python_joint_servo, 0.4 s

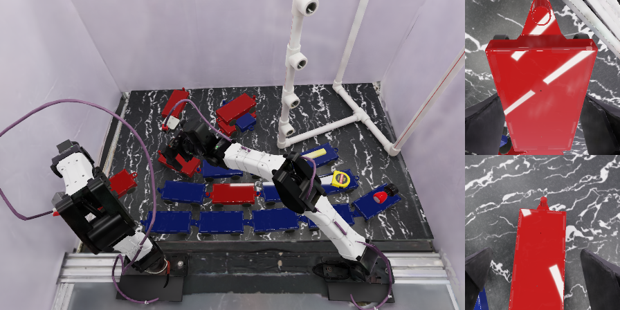R joints 56 143 121 -3 -9 -5, 361 280 113, 36 83 -42, 92 -39 2, 91. L joints 42 84 60 -59 -11 -91, 204 486 99, -4 22 -97, 72 68 12, 71. Camera -175 15 939, 53 6 -84, 4 -100 -5
right.servo_j([0.978, 2.500, 2.106, -0.050, -0.166, -0.093])
right.gripper.move(0.091)
left.servo_j([0.737, 1.467, 1.044, -1.027, -0.189, -1.591])
left.gripper.move(0.071)

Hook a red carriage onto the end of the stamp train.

right.servo_j([0.865, 2.134, 1.696, -0.204, -0.659, -0.431])
right.gripper.move(0.092)
left.servo_j([0.643, 1.277, 0.955, -0.944, -0.234, -0.891])
left.gripper.move(0.058)
